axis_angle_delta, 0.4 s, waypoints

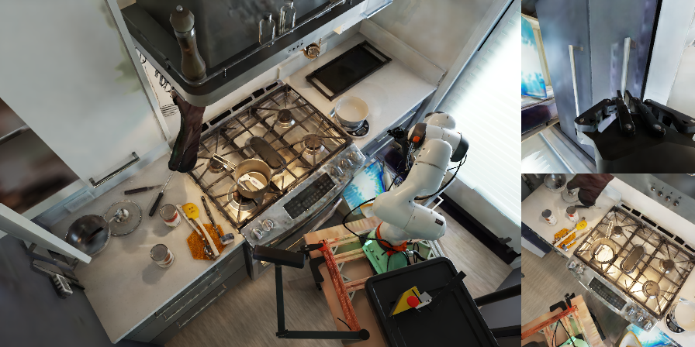R 617 -362 -73, 75 38 -55, 49 25 84, 13. Camera -321 627 1531, 47 -11 -88, -24 -97 0

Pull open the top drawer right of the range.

position: -7.9 -4.2 -0.5; rotation: -0.31 0.78 -0.54 2.3; gripper: 0.0
